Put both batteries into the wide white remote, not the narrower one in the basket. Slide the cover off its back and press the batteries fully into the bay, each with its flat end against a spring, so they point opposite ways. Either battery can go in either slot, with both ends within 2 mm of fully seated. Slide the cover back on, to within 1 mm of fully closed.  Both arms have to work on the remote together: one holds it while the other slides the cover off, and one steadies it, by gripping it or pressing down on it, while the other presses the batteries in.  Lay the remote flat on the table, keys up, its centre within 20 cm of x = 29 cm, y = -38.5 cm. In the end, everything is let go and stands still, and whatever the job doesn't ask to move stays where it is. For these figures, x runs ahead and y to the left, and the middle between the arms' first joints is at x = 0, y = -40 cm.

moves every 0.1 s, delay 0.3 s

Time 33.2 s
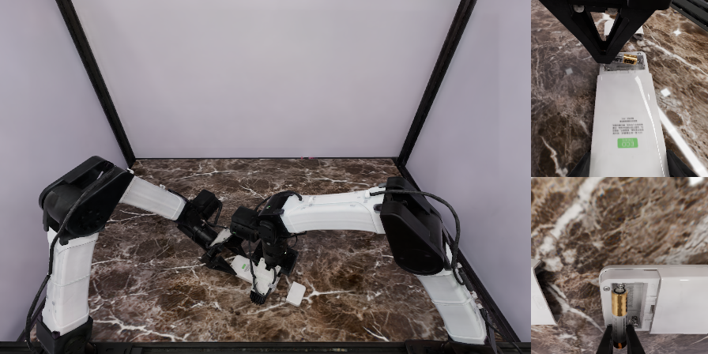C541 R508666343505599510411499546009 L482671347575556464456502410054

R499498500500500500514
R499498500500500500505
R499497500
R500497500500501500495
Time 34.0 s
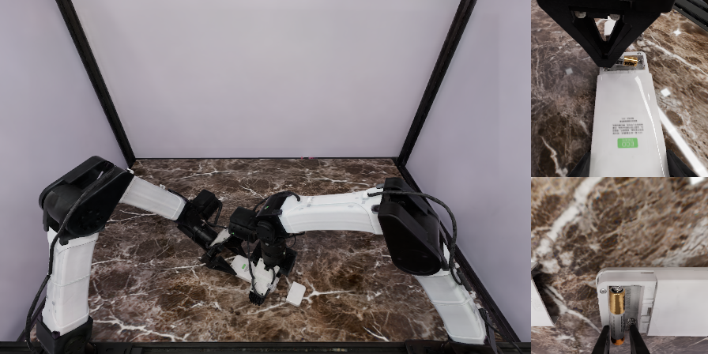C541 R508666343505599511411499546014 L482671347575556464456502410054

R503478502479499515500
R503483503470498517500
R503486504467498517500
R499487501468497518500
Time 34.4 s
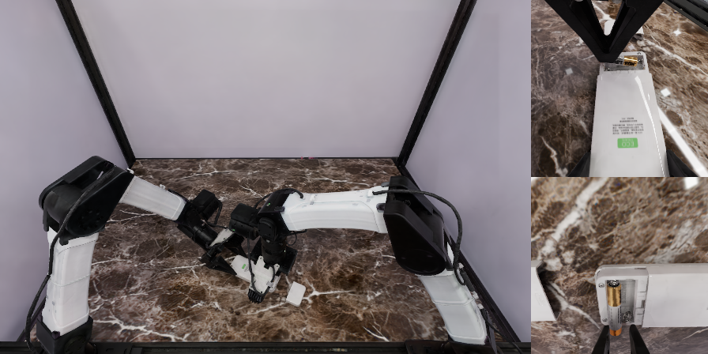C541 R507663342499600505411497546014 L482671347575556464456502410054

R498499492475495512500
R501510485480495506500
R501507485487496503500
R499501490492497503500
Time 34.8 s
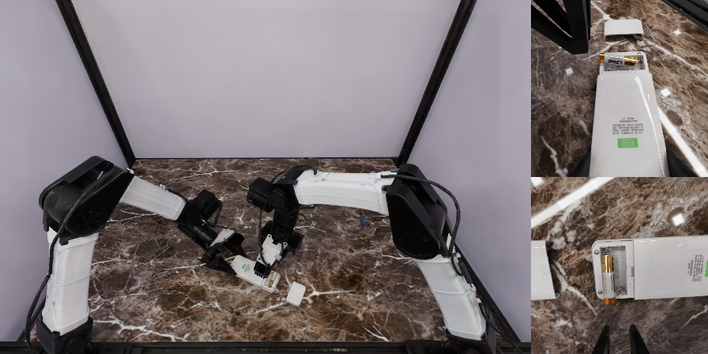C541 R509661348485597480413497549014 L482671347575556464456502410054

R498495494495498504500
R498494496496498504500
R498495497496499504500
R499495497496499503500
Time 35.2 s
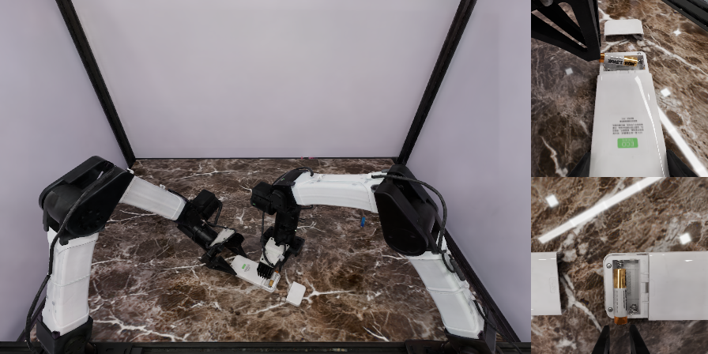C541 R509665345486595472412501548014 L482671347575556464456502410054

R499495498497499503500
R499496498
R500498499
hold
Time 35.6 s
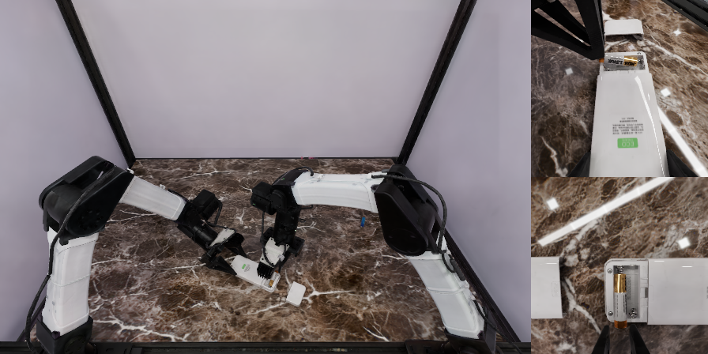C541 R509664344485594469411501546014 L482671347575556464456502410054

hold
R501499502
R501499502
R501499502
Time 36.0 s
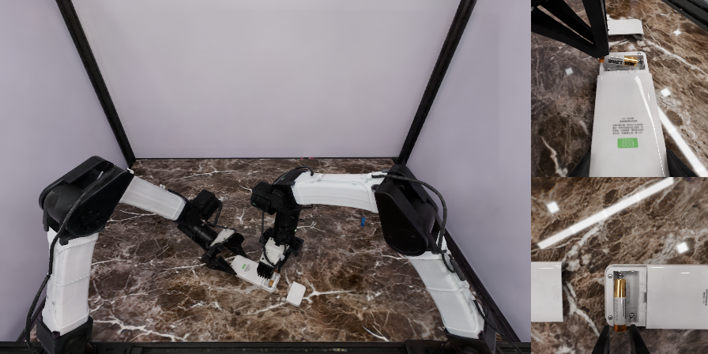C541 R508664343484593468411500545014 L482671347575556464456502410054

R501499502
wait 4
R500503500500500499493
R500507499500500498493
R500511498499499498500
R499515497498499497500
R498518494498498496500
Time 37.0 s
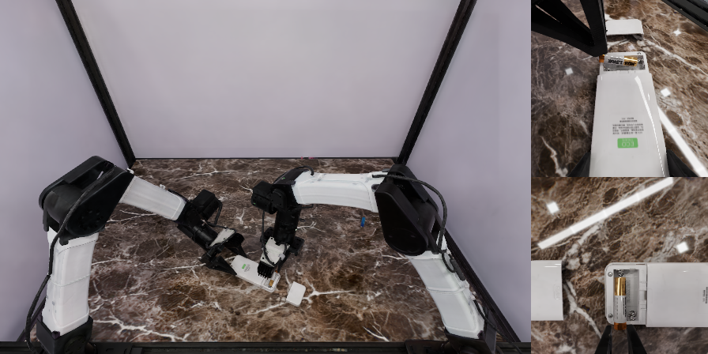C541 R509664344483593468411500546004 L482671347575556464456502410054

R497520491498498496500
R498516491498498496500
R499515493498499496500
R499515493499499496500
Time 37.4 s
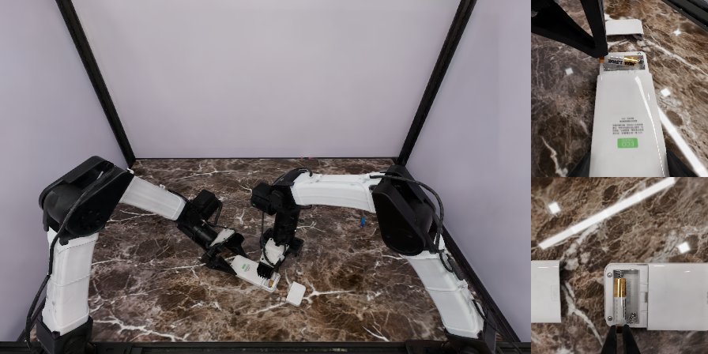C541 R508665344484593467411501546004 L482671347575556464456502410054

R499515493499499497500
R499515493499499497500
R499515493499499497500
R500514494499499497500
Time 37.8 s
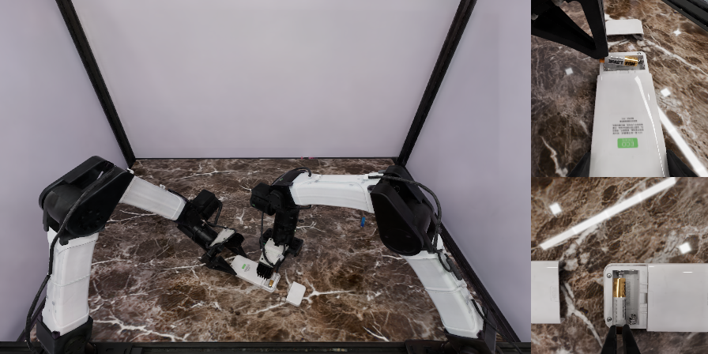C541 R508665344485593467411502546004 L482671347575556464456502410054

R501513495499499497500
R502508498
R502506499
R502506499
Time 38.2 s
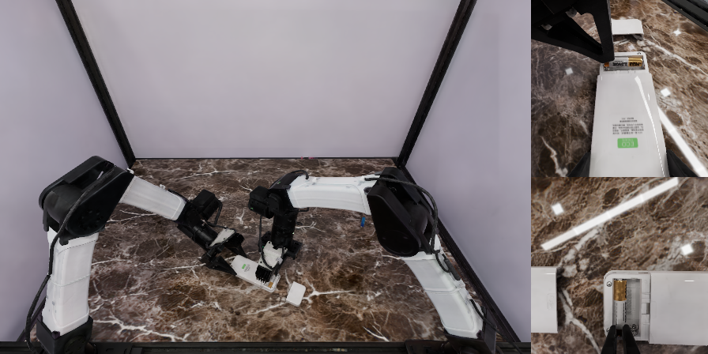C541 R508667342486593466411503545004 L482671347575556464456502410054

R502505499
R502505499
R502505499
R502505499
R502505499
R502505499
R502505499
R502505499
R502491500502501501500
R503477502503502503500
R514465510504515499500
R524454518505528496500
R541455530505548491536
R550458540506563490536
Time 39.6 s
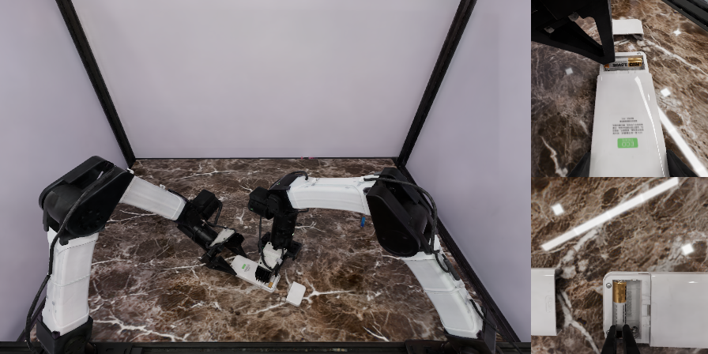C541 R508667342485593466412503547004 L482671347575556464456502410054

R558467550506574490524
R556474554507579490500
R552478554507580492500
R551478553508581494500
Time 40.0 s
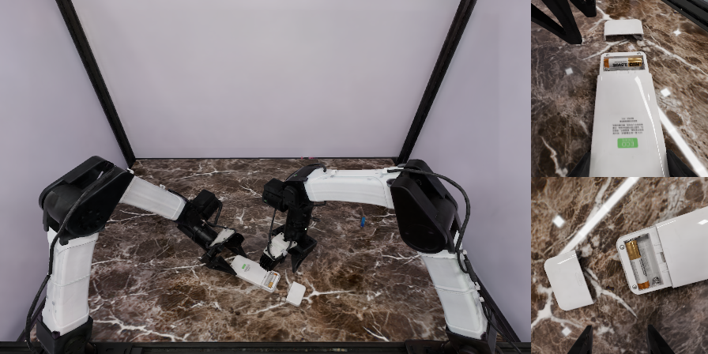C541 R523661347487596475444514582039 L482671347575556464456502410054

R551478552509582496500
R553477553510582498500
R553476554511583500500
R553477554512583501500
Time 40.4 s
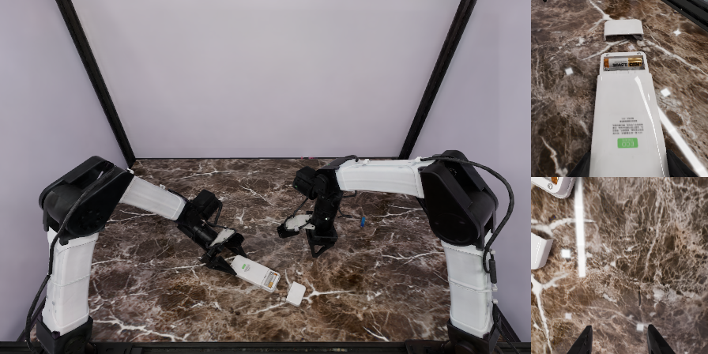C541 R540661357488599488516514598039 L482671347575556464456502410054

R554477554513583503500
R555477554514583504500
R556476553515582505500
R557475553517581506500
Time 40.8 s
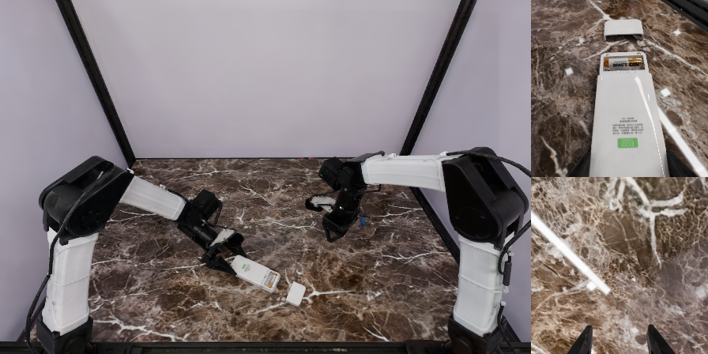C541 R555661367491600501581506559039 L482671347575556464456502410054

R549482544515570504500
R542489535512558503500
R527493523509538502500
R518497514506523501500
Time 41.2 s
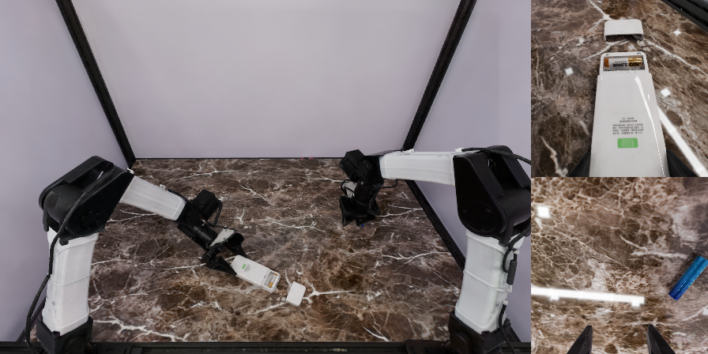C541 R568661379498599513599503488039 L482671347575556464456502410054

R512496511505513500500
R510493509505507499500
R509490510505505499500
R509488510506504499500
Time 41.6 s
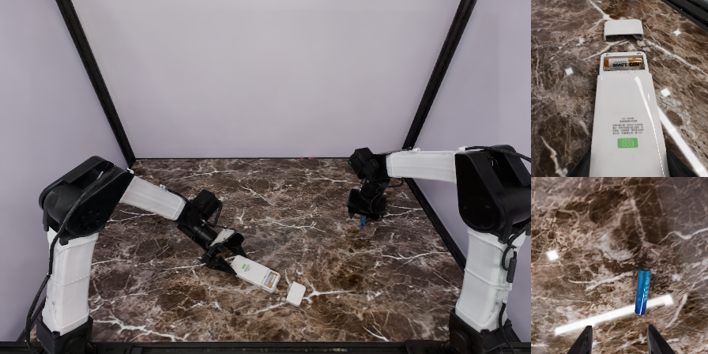C541 R572663382502599515592504461039 L482671347575556464456502410054

R509488510506503500500
R508488510506503500500
R508488509505502500500
R506488507504502500500
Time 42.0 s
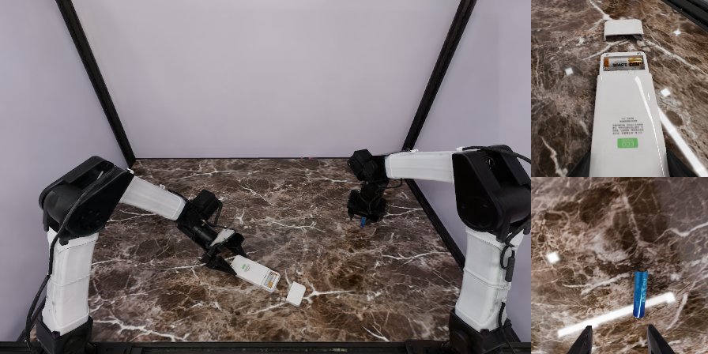C541 R572664382503599515591504459039 L482671347575556464456502410054

R503489505504501500500
R500489504503500500500
R499491503
R499495501
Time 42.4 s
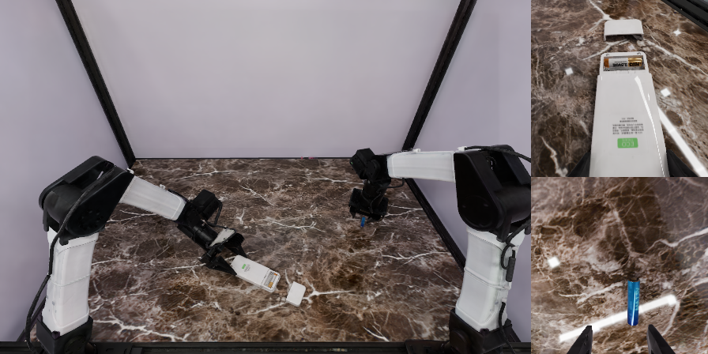C541 R575663384504598517590504457039 L482671347575556464456502410054

R499499501
hold
hold
R501511497497499499500
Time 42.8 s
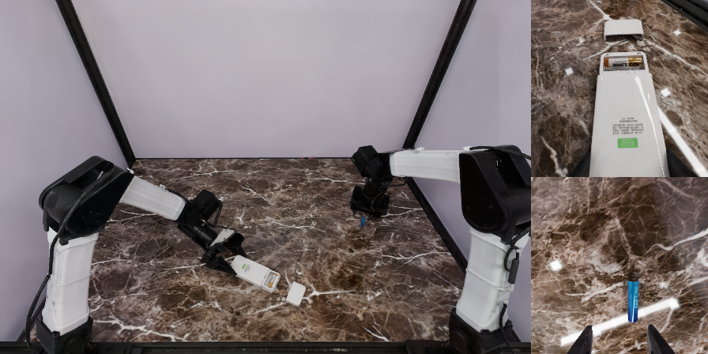C541 R575661384504598519590505457039 L482671347575556464456502410054

R503522494493499498500
R504529492491500498500
R506536490489500497500
R506533491490500497500
R505526492492500498500
R504518494494499499500
R503514495496499499500
R503513495496499499500
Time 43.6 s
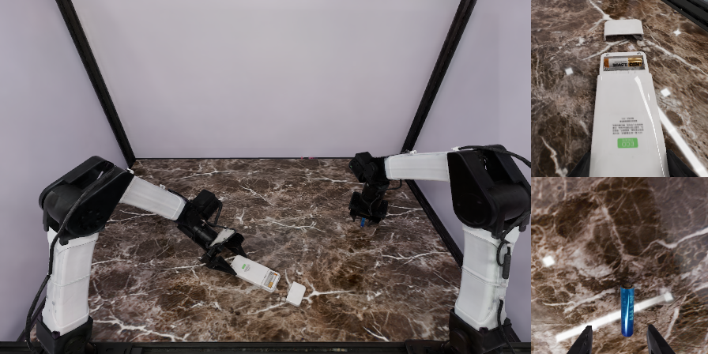C541 R576668383506599513590500456039 L482671347575556464456502410054

R502513495496499499500
R502513495496499499500
R502513495496499499500
R502512495496499499500
R502509496497499500500
R501504498
R501504498
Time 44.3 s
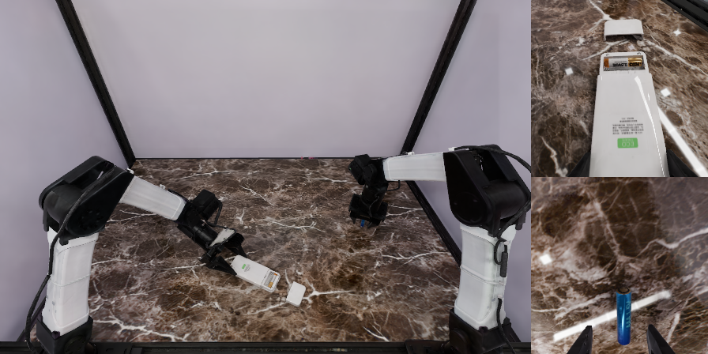C541 R576670382506599510590499456039 L482671347575556464456502410054

R501504498
R501503498
R500503498
R501503498
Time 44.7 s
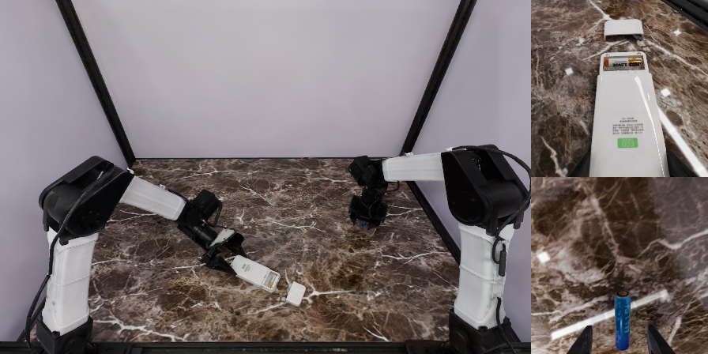C541 R576670382506599510590499457039 L482671347575556464456502410054

R501503498
R500503498
R500503498
R501503498
R500503498
R500503498499500499460
R501503498499500499460
R501503497499500499476
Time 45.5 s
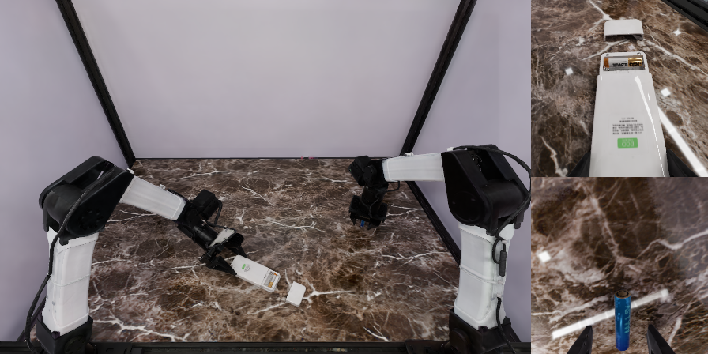C541 R576670382506599510590499457039 L482671347575556464456502410054

R501503496498500499492
R501503496498500499492
R501503496498500499492
R500483495
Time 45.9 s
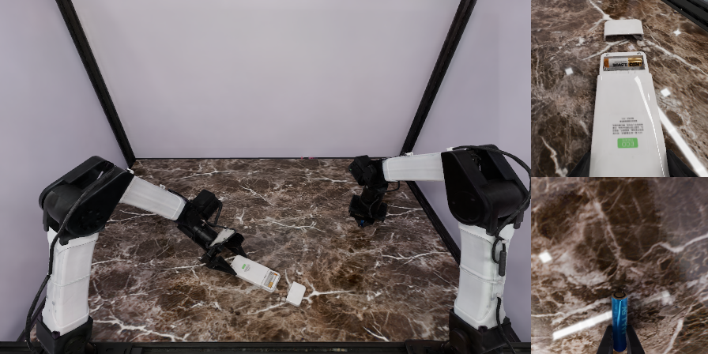C541 R576670383505599510590500457009 L482671347575556464456502410054

R499464495497500501492
R478456482496501503492
R456449474497501505492
R432455464499501508492
R415458456501500510492
R411462455502502511492
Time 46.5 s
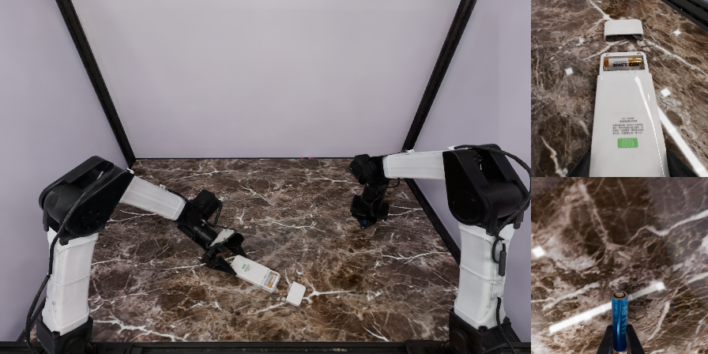C541 R575667378507600503590495456009 L482671347575556464456502410054

R414467454502505511492
R417470454501507511492
R417470455500507512492
R415470456500507513492
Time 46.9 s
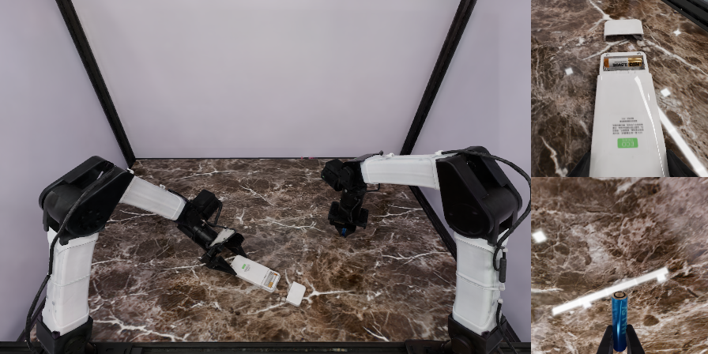C541 R551663364503600500592497461009 L482671347575556464456502410054

R413472456499507513492
R414478453497507511492
R415480451496506510492
R424481454496506509492
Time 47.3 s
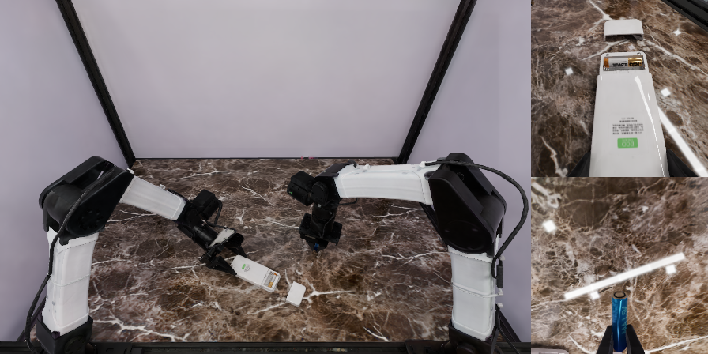C541 R527660350497600499591503460009 L482671347575556464456502410054

R433481459496506509492
R455487470496506506492
R473493480496505503492
R487494488497504501492
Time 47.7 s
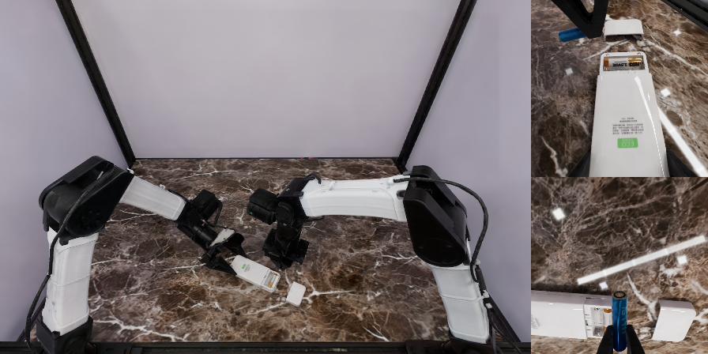C541 R504660337492600496591506459009 L482671347575556464456502410054

R490491492498503502492
R490484495499502504492
R489480497500501505492
R489479497500501505492
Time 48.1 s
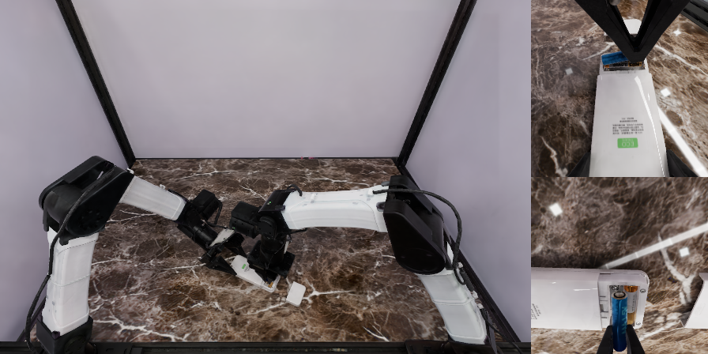C541 R501665332495600492589501455009 L482671347575556464456502410054

R489479496500501505492
R489479496500501505492
R489479496500501505492
R490481497500500505492
R493485496500500504492
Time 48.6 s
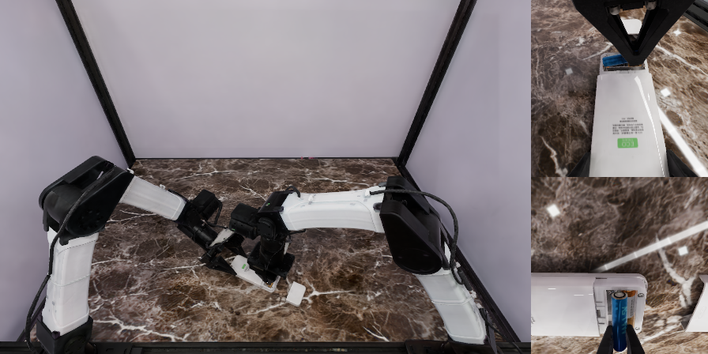C541 R500665333495600492589501454009 L482671347575556464456502410054

R496489496
R497490497
R497490500
R498491502
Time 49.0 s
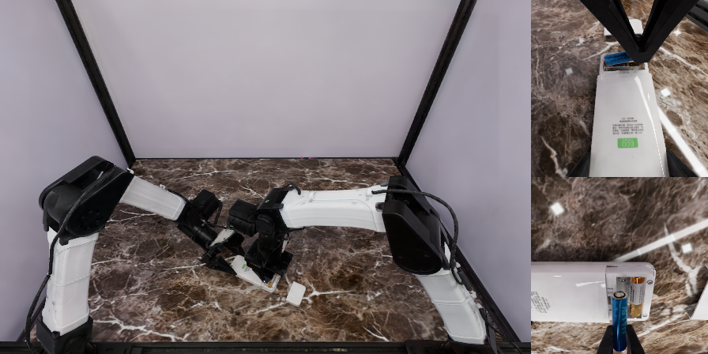C541 R498663332493599491588503453009 L482671347575556464456502410054

R498494502
R499498502
hold
R501502501
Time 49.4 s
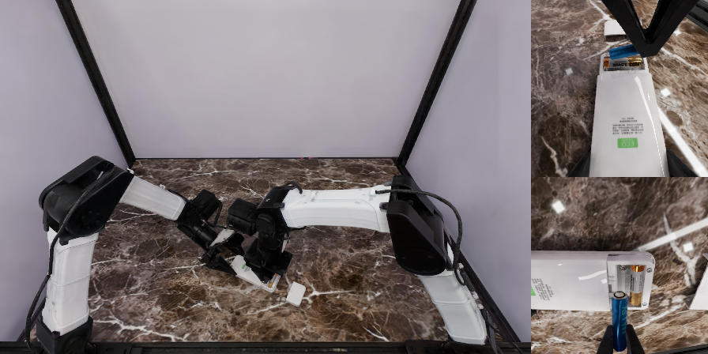C541 R498660331491599492588505454009 L482671347575556464456502410054

R501502501
R501502501
R501502501
R501502501
R501502501
R501502501
R500502501
R501508501500499498492
R501515502499499497492
R502519502499499496492
R503523502498499495492
R502524501498499495492
R502522501498499495492
R501517501499499497492
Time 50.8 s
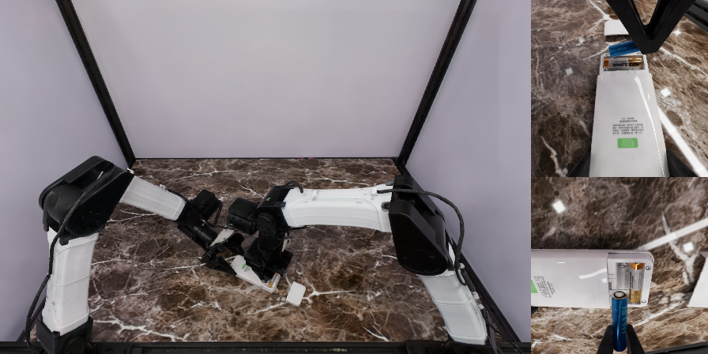C541 R498661331492599491589503454009 L482671347575556464456502410054

R501513501
R501512501
R501512501
R501512501
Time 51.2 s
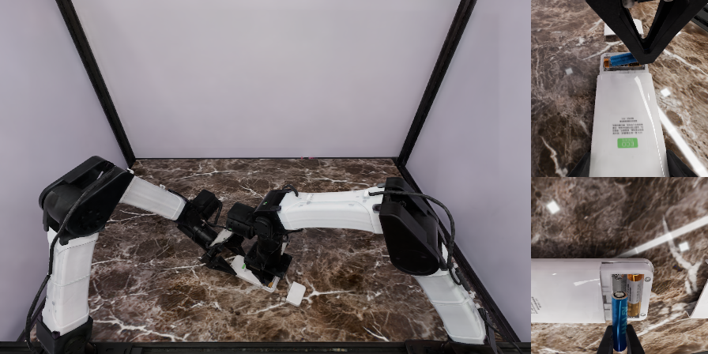C541 R498664331494599490589501454009 L482671347575556464456502410054

R501512501
R502511501
R502509501
R501504501
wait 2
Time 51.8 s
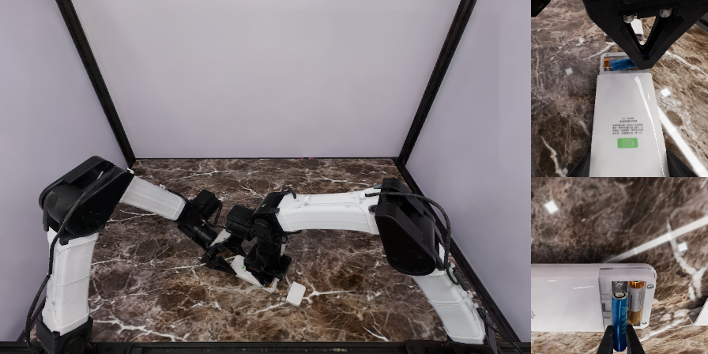C541 R498666331495599490589499454009 L482671347575556464456502410054

hold
R501499501500500499514
R501499501500500499506
R501498501
hold
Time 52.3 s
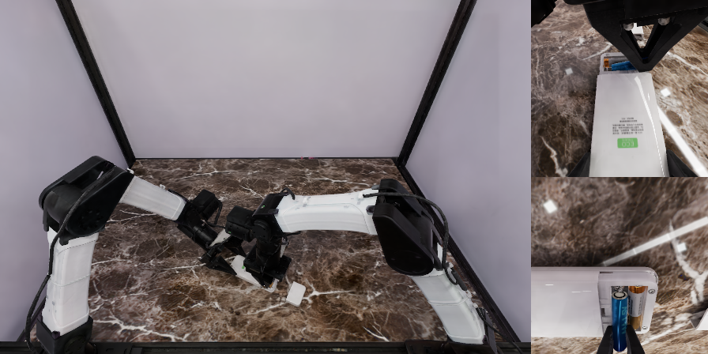C541 R498666331495599490589499455009 L482671347575556464456502410054

R500489501501500502500
R500479501502500504500
R499476501508500502500
R499474500515501499500
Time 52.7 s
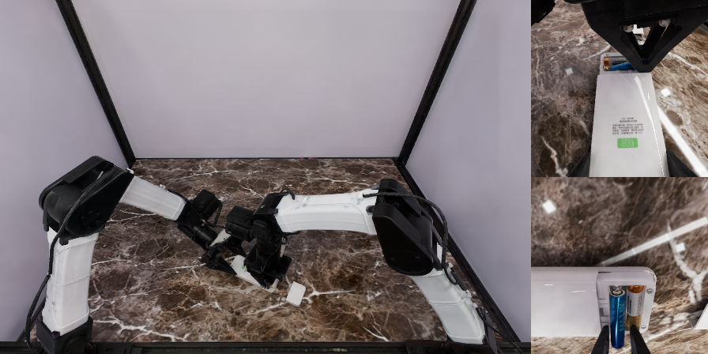C541 R499666331496599489589499455015 L482671347575556464456502410054

R498475499525501493500
R497478496532502488500
R496481494533502487500
R498485498532504486500
R506499504522505487500
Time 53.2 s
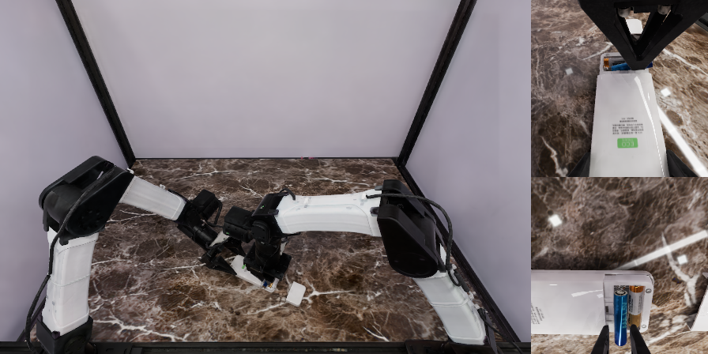C541 R498664332501600506590502456015 L482671347575556464456502410054

R512509506514505488500
R514507506508505491500
R510500504506503495500
R506496502504502497500
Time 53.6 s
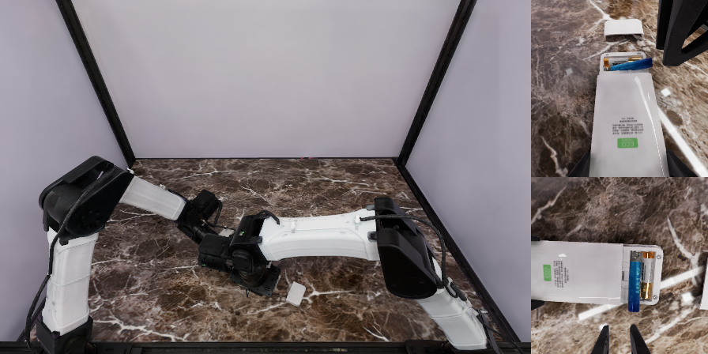C541 R495664329511595529590503457015 L482671347575556464456502410054

R504496501503502498500
R504496500502502498500
R504496500502502499500
R503497500
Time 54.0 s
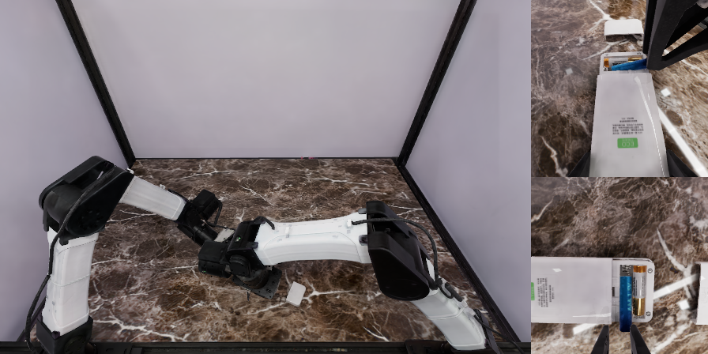C541 R497665330514594531590501456015 L482671347575556464456502410054

R502498500
R502498500
hold
hold
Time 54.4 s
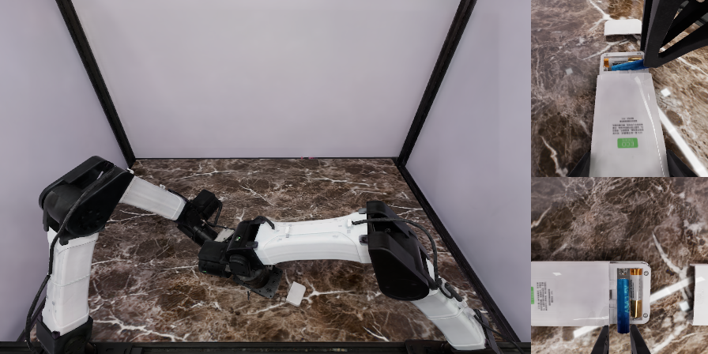C541 R497664331516593532589501454015 L482671347575556464456502410054

hold
hold
R501503499500500499492
R501507500500500498492
R503510502
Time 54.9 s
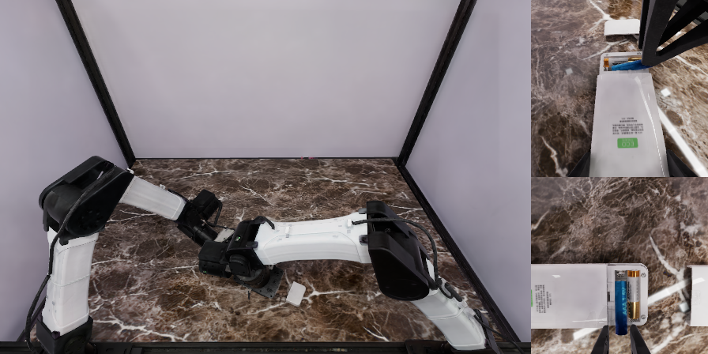C541 R498664331516593532589501454014 L482671347575556464456502410054

R504514504499501497500
R505516506499501496500
R506518507498501495500
R505515507499501496500
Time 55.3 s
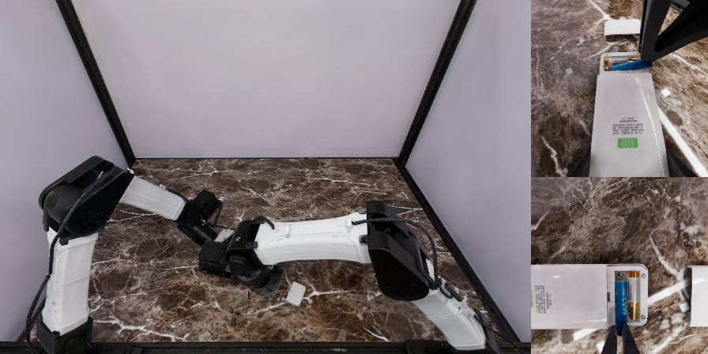C541 R498664331516593533589501454004 L482671347575556464456502410054

R504514505498501497500
R503514503498501497500
R503513501497500498500
R502513500497500498500
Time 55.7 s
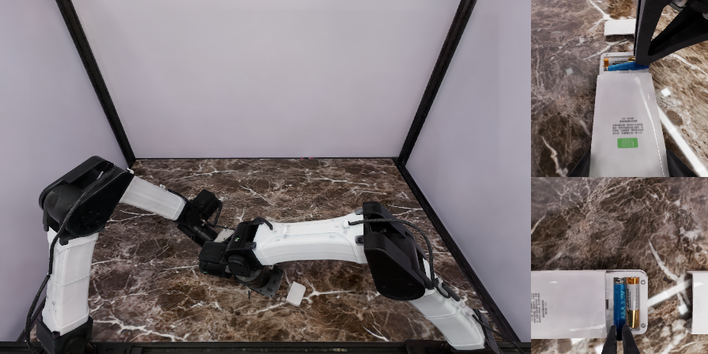C541 R499665332519592533588499453004 L482671347575556464456502410054

R502512500497500498500
R502512500497500498500
R501511499497500499500
R501509497
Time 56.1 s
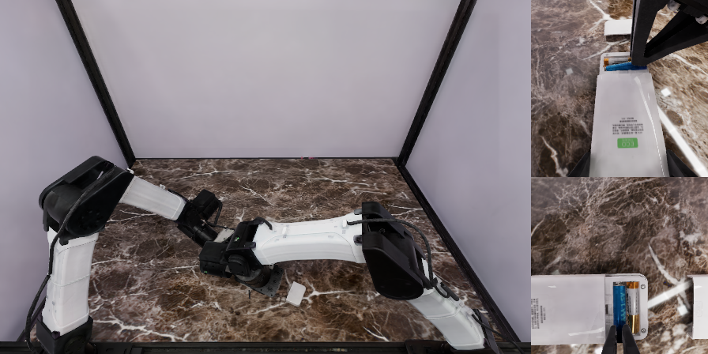C541 R499666333519592534588499453004 L482671348575556464456502410054

R500505496
R500505496
R501505496
R501504496
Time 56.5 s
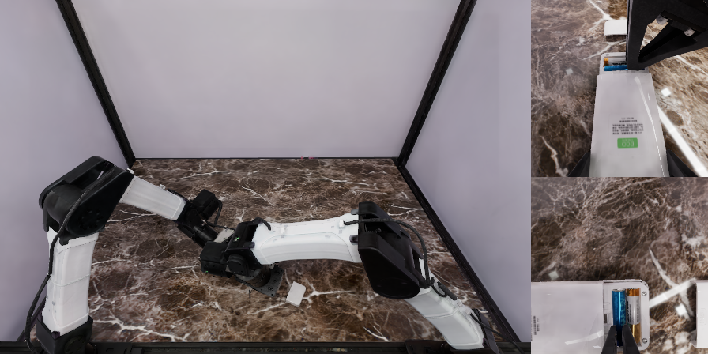C541 R499667333521592533588497452004 L482671348575556464456502410054

R502504497
R502504497
R502504497
R502504497
R502504497
R502504497
R502504497
R502504497
R502504497
R500491495500499502500
R499479494500498504500
R501466494506486506500
R500454494511474508500
R506454495517463509540
R504455496523455511540
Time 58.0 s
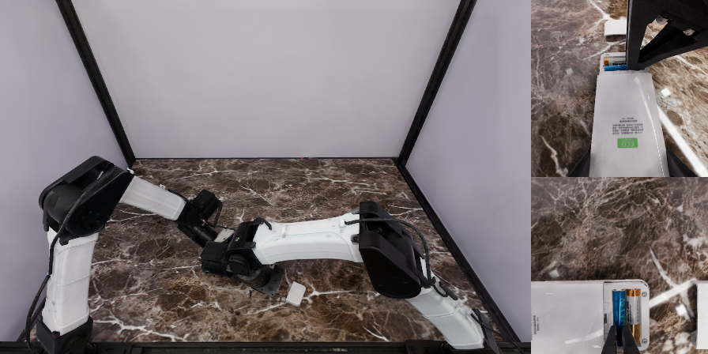C541 R499667333519592533589499454004 L482671348575556464456502410054

R495457503528451517540
R489459509531449520540
R483458512532449522540
R481457512533449522525
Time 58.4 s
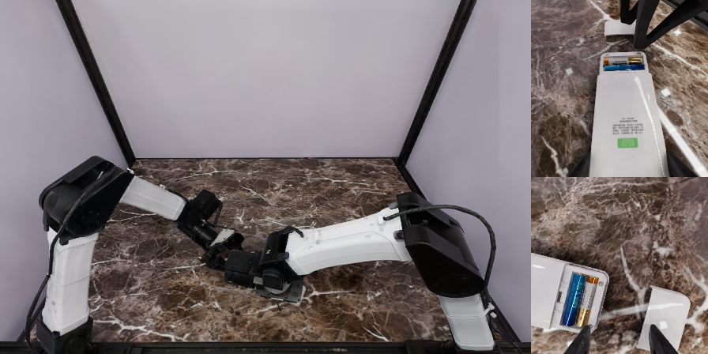C541 R512666326505591541600499490047 L482671347575556464456502410054

R479454511534449523506
R478452509533449524500
R479451508531450525500
R479450507530450525500
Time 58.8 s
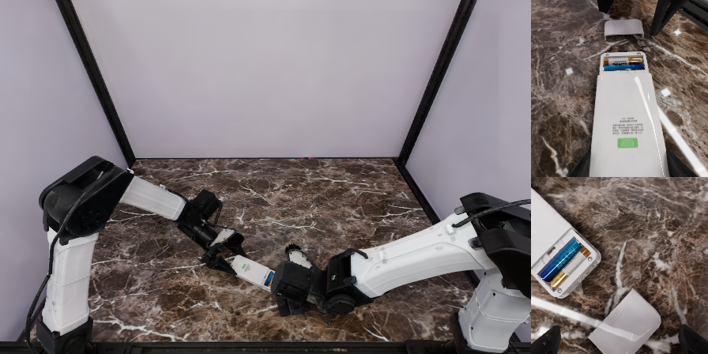C541 R520667325472582550591506541089 L482671347575556464456502410054

R477456504526457522500
R475463502522464519500
R473466501517476515500
R475471503512485513500
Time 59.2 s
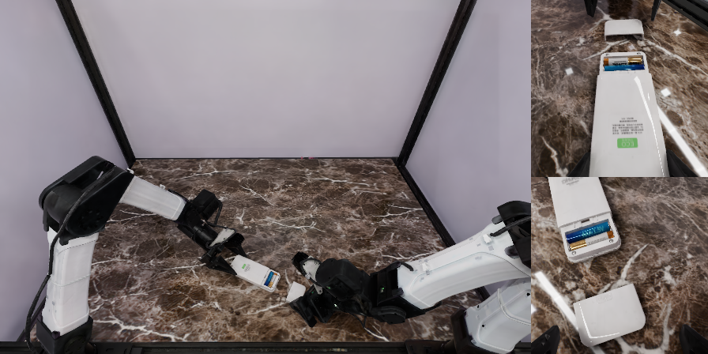C541 R526669326443571541563506578089 L482671347575556464456502410054

R479473505509493511500
R482473508508497510500
R485473509507500510500
R486473510507501510500
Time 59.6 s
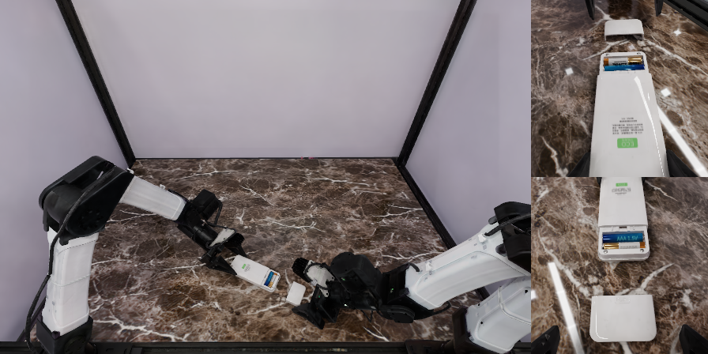C541 R523668325431565532545503589089 L482671347575556464456502410054

R487473510506502509500
R487474510506502509500
R488476510505502508500
R489477508505502508500
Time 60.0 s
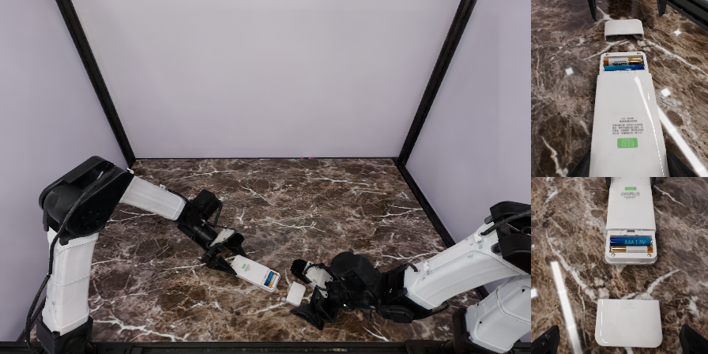C541 R522668324430564532543502590089 L482671347575556464456502410054

R491481507504502506500
R493486506503502504500
R495493504
R497497502
